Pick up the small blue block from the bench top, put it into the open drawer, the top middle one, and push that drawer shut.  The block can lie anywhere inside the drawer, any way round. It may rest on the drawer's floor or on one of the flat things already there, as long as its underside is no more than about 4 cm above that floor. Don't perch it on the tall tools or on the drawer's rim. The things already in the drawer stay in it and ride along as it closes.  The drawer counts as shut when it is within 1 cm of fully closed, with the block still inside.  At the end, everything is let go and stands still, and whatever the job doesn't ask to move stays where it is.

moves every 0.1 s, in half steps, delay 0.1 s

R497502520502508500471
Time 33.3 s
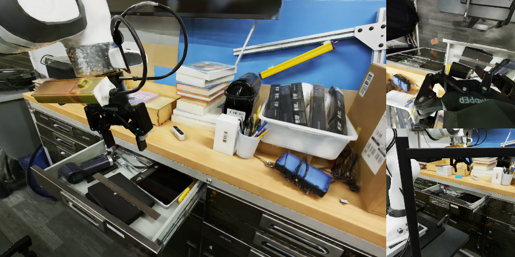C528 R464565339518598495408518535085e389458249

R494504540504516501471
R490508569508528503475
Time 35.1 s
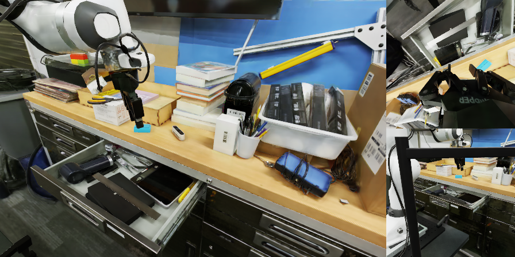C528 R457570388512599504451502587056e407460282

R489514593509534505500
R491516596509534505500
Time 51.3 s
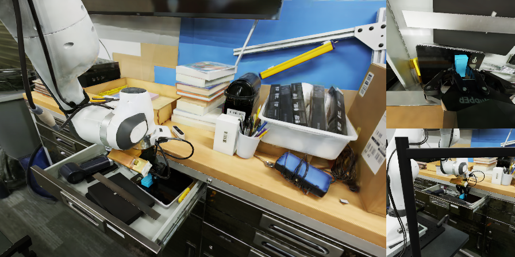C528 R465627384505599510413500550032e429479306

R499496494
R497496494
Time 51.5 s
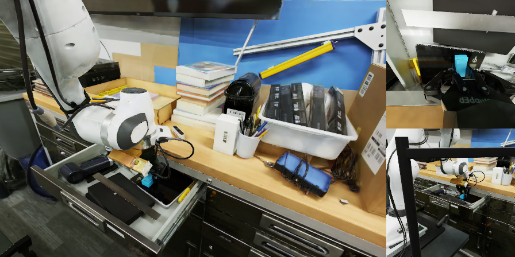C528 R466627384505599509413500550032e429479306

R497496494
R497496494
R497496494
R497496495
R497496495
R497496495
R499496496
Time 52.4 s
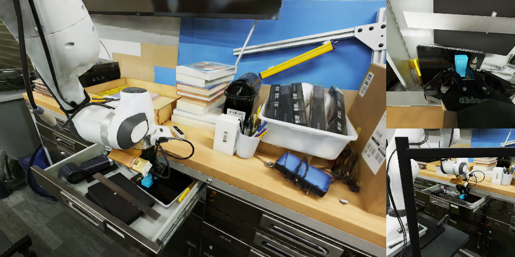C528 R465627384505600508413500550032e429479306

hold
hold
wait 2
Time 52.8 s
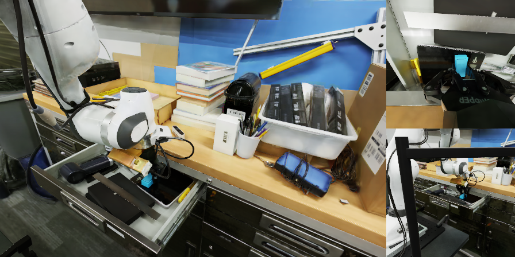C528 R466626384505599509413500550032e429479306

hold
hold
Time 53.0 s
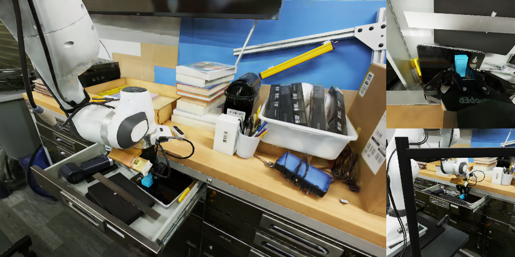C528 R465626383505599509413500550032e429479306

hold
hold
hold
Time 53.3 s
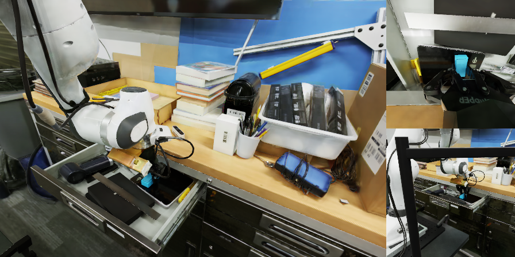C528 R465626383505600508413500550032e429479305

hold
hold
R500500502502500500521
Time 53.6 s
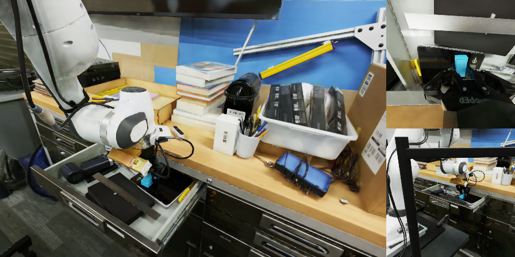C528 R465626383505600508413500550032e429478305

R500500502500500500521
R500500500500500500521
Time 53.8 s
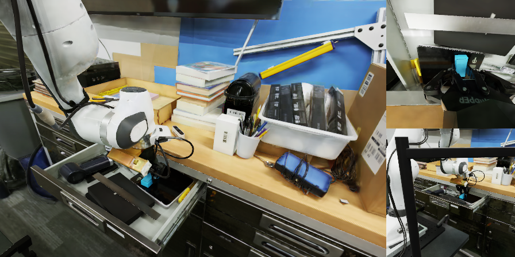C528 R465626383505600508413500550039e429478305

R500500500500500500513
R495476493
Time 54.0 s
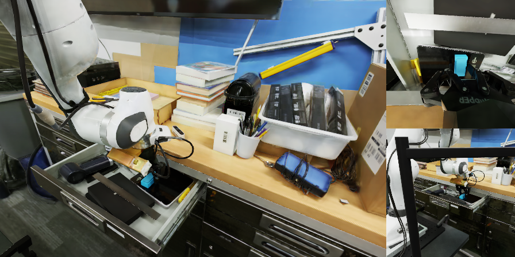C528 R465626383505600509413500550053e429478305

R490452484498500502500
R477424462495500503500
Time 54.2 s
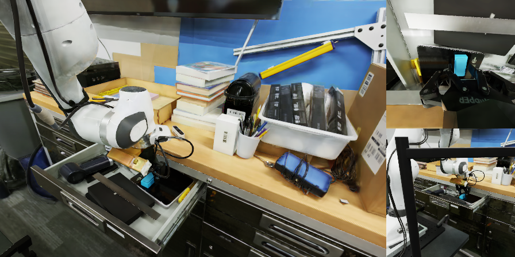C528 R465625383505599509413500550053e428477304

R464404442493500505500
R450414426491500507500
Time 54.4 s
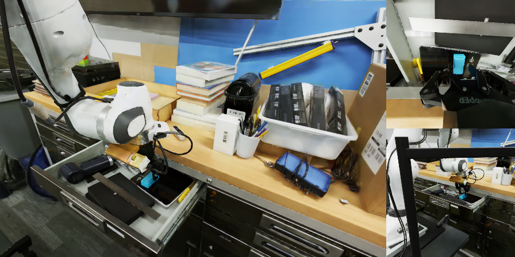C528 R463619381505600507414500550053e425474301

R441430415491498507500
R445452420493498505500
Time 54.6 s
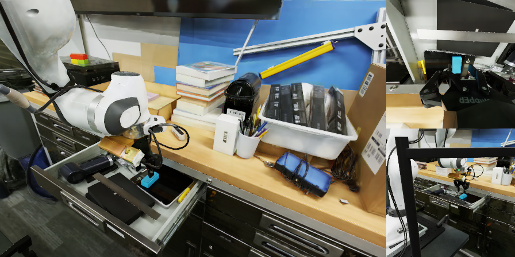C528 R459613376504600505414501551053e421469295

R443472419493496505500
R441486419493496507500
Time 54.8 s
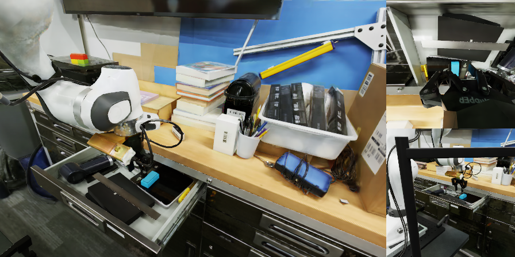C528 R455611371503600504414501551053e418466291

R446492426493496507500
R446492426493496507500
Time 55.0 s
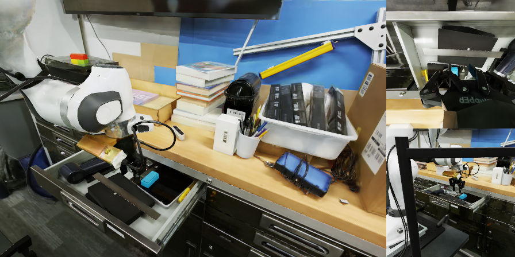C528 R451611365502600501414501551053e415464288

R444490425495496505500
R449490434495496505500
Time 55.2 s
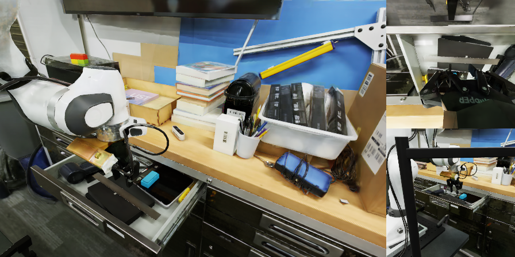C528 R447611360500600499414501551053e412462286

R445488432495496505500
R443486431495496505500
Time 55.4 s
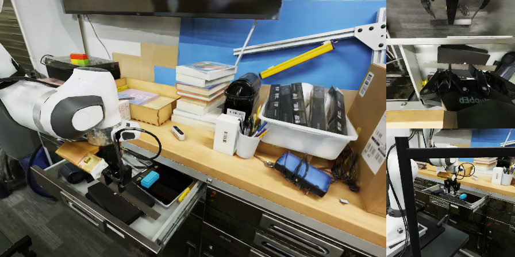C528 R443611354500600498414501552053e409461283

R446486438495496505500
R444486436495496503500
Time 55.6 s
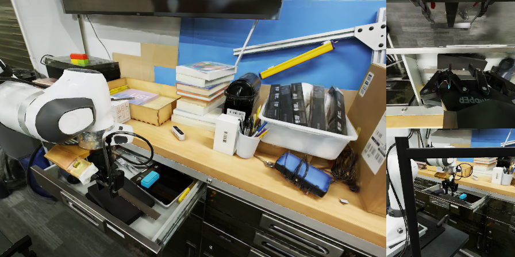C528 R438611349498600496414501552053e407460280

R440484435497494504500
R446484440497494504500
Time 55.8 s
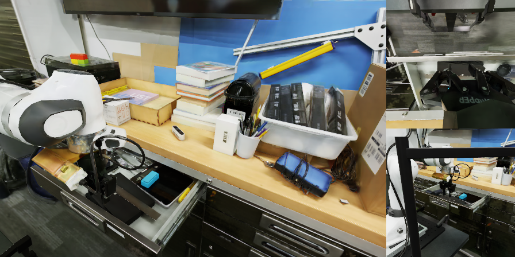C528 R434611344498600494414501552053e404459277

R444492440497494504500
R444500440497496504500
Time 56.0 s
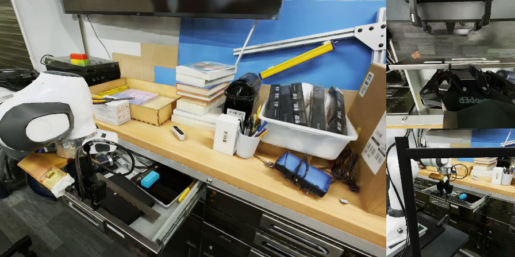C528 R430612339497600492414501552053e400458274

R451504449499496504500
R463528464
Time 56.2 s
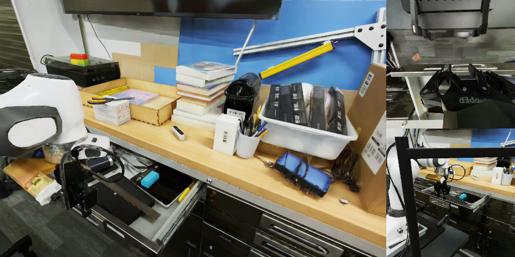C528 R426613333496599490414502552053e398458272

R474548482504494503500
R489568505508496499500
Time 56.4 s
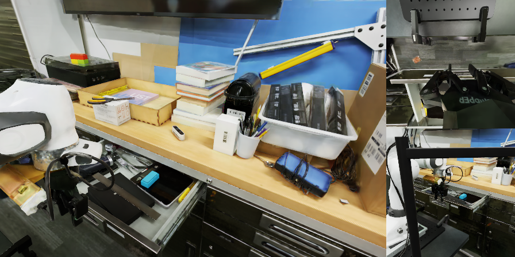C528 R424615329496599490414502551053e398458272

R499584522510496499500
R514574546510498499500
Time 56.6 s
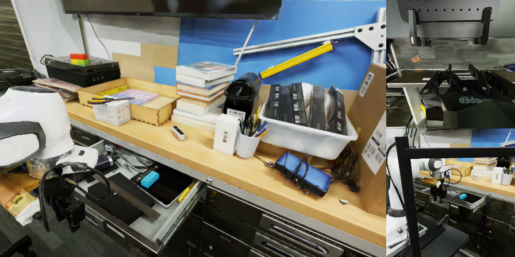C528 R423619329498600492413503550053e401458275

R521560564512500500500
R535538582514502500500
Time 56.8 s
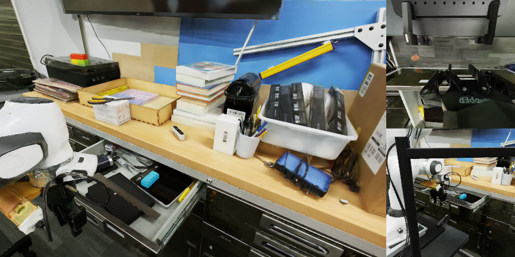C528 R424623330499600494413502549053e406460281

R543522595515502496500
R552514606515500494500
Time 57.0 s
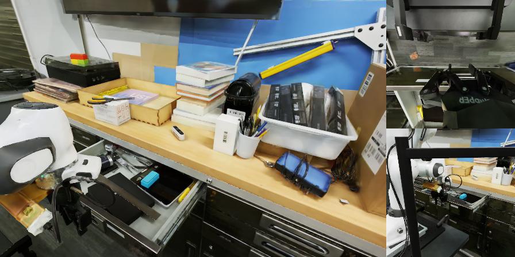C528 R426625334500600497413501550053e410461284

R553510612517500492500
R548510604515500494500
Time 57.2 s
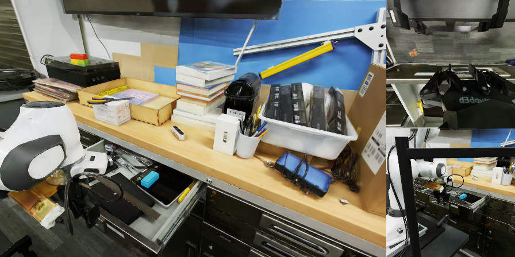C528 R429625339502600499413502549053e412462286

R555508615519502495500
R563504626521502493500
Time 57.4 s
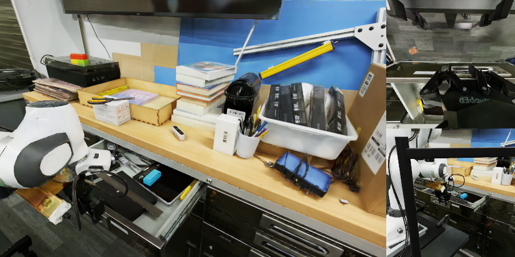C528 R431625343503600502413501550053e413464288

R561504624521500491500
R566502631521500491500
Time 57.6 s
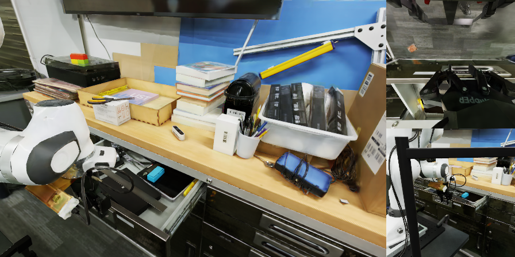C528 R434625349504600506413501550053e414465291

R568502633522500489500
R563504624519500491500
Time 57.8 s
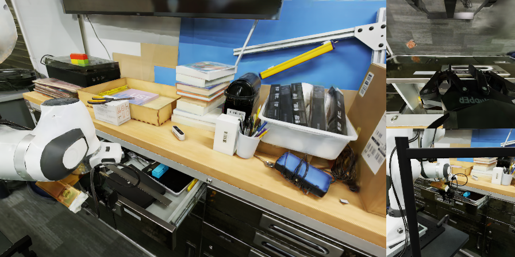C528 R437625355506599509413501550053e415466293

R565504626522500489500
R569504627522500489500
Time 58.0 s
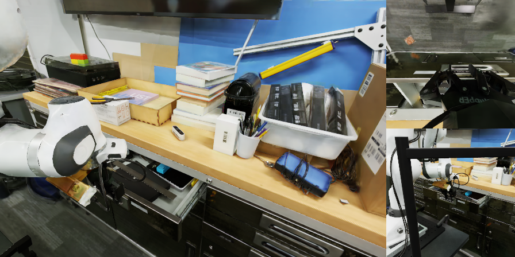C528 R441624361508599513413501550053e416468296

R564506618519500491500
R568506623519500491500
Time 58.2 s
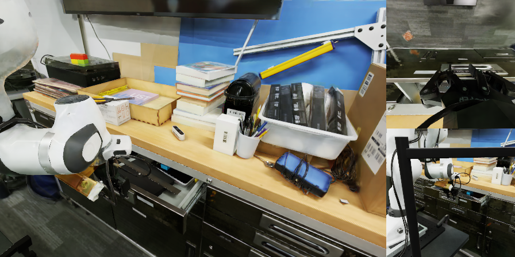C528 R444624367510598517413500550053e416469299

R569504625520500489500
R566506618520500489500
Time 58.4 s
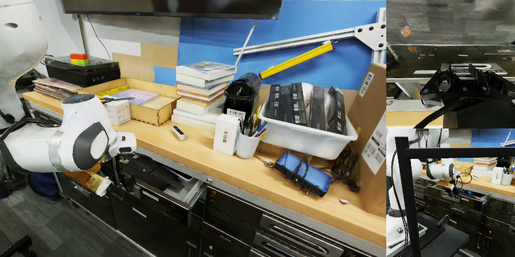C528 R447624372512597520413500550053e417471302

R566504618520500489500
R565506614520498489500
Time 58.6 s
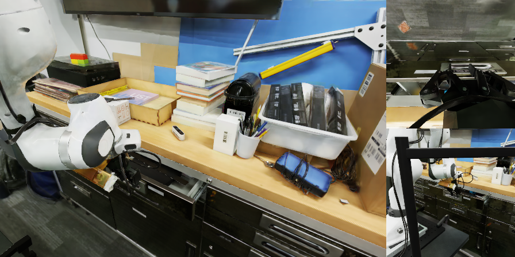C528 R450624378514596524414500550053e417473304

R560506605518498490500
R555508595516500490500
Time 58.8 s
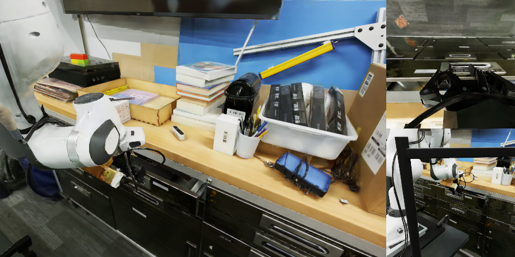C528 R453623383515595527413500550053e418475307

R544508575511500491500
R539508566511500493500
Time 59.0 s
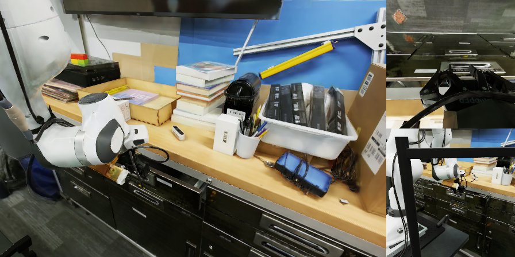C528 R455623387517594529413500550053e418476309

R536508560509500493500
R534508557509500493500
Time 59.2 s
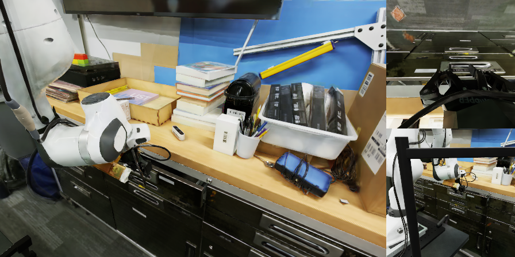C528 R456623389517594530413500550053e418477310

R535508555509500493500
R535508555509500495500
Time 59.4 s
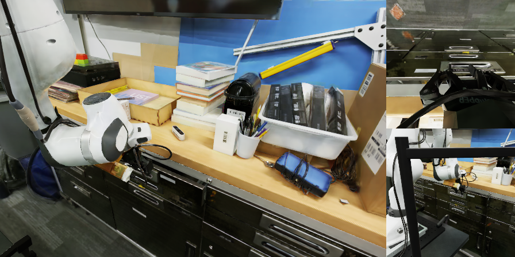C528 R457623391518593531413500550053e418478311

R535508555509500495500
R535508555509500495500
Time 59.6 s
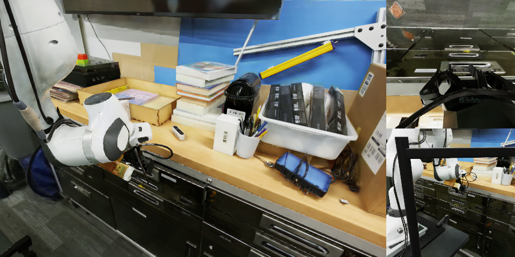C528 R458623392518593531413500550053e418478311

R533508551509500495500
R530508547509500495500
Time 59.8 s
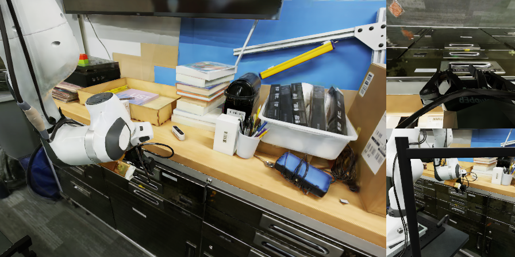C528 R459623394519593532413500550053e419479312

R527508540508500497500
R523508538506500497500
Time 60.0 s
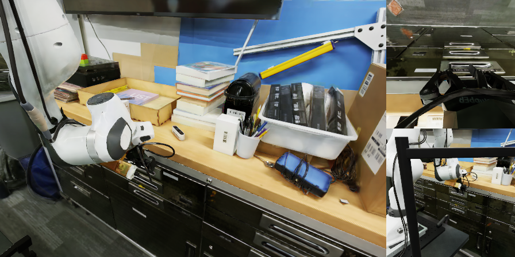C528 R459623394519593533413500550053e419479312

R524508534506500497500
R522508533506500497500
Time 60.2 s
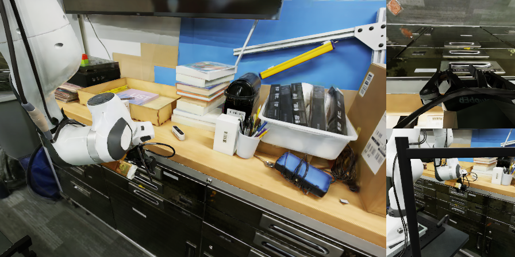C528 R459623395519592533413500550053e419480313

R520508531505500497500
R517506525
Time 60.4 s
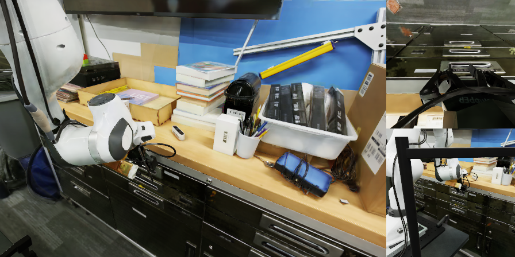C528 R460624396519592534413500550053e419480313

R517502525
R517498525
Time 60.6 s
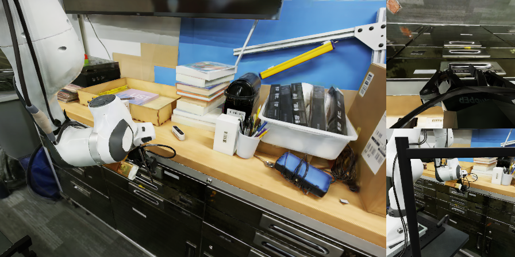C528 R460625396519592534413500550053e419481314

R517498525
R517496525
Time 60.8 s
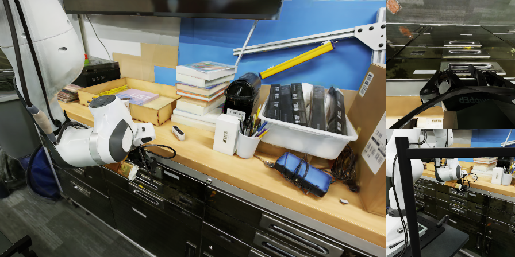C528 R460625396519592534413500550053e419481314

R506494503502500498532
R492490483502500498532
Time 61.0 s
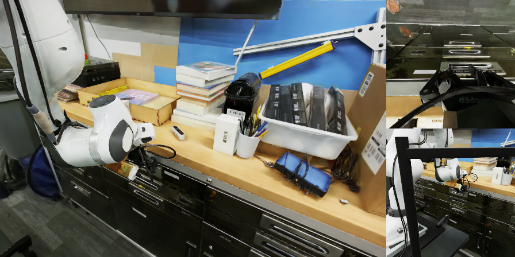C528 R460625396519592534413500550056e419481314

R477480460502500498529
R463472444500500500519
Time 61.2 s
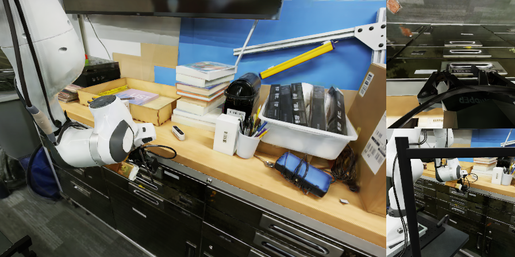C528 R461624396520591535413500550074e418481314

R451470431498500502510
R454470427
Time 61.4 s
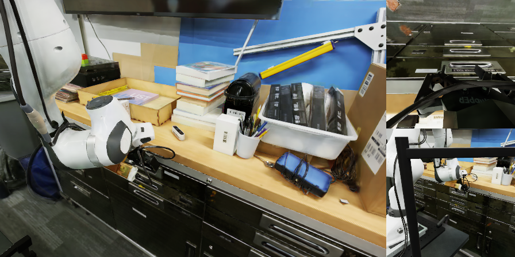C528 R459623394520591536413500550085e416480314

R451452418
R450434410495500503500
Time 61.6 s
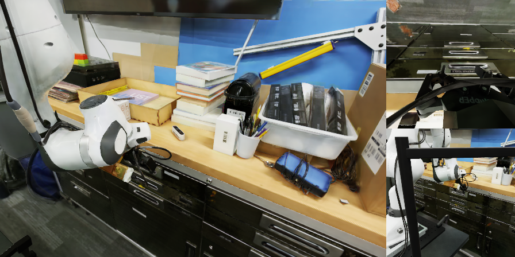C528 R457621391520591536413500550085e414477312

R456442423495500503500
R461456434495498503500
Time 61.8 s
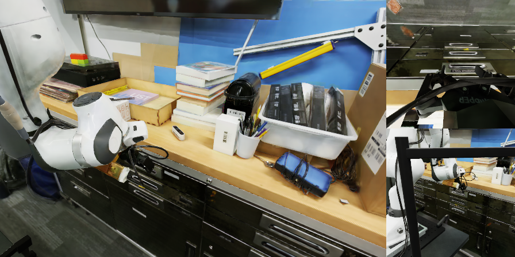C528 R455617388521591537413499550085e413474309

R469476445494498503500
R476492452492498503500
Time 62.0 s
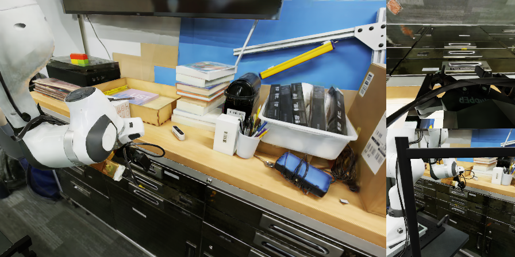C528 R454614387520590537414498550085e412472306

R480498457490498503500
R481500461490498501500
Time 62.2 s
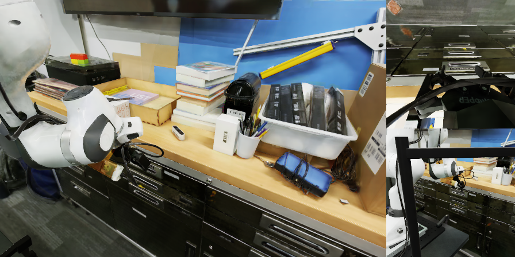C528 R454615386520591537414498551085e412471305

R484496468492496501500
R487494478
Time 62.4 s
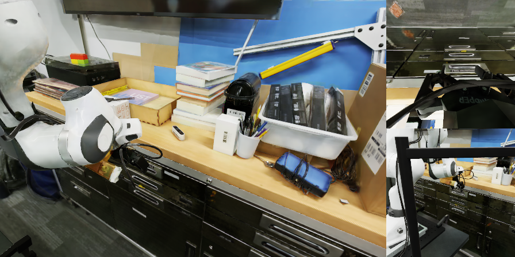C528 R452615383519592535414499550085e411471304

R496494487
R499496494
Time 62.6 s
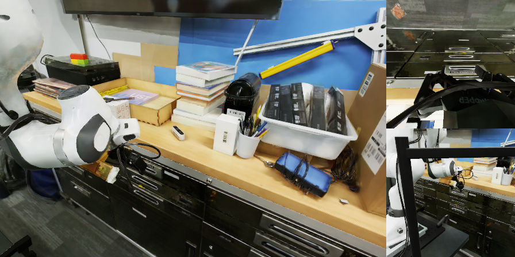C528 R451614382519592534413500549085e411470302

hold
R504502503
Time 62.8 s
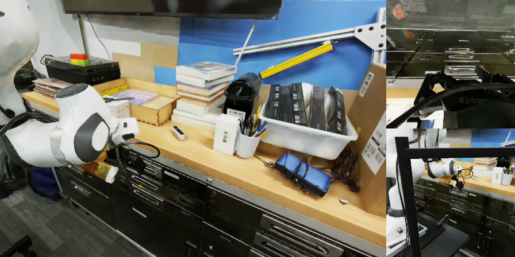C528 R451614381519592534413500549085e411469301

R503504505
R503504505
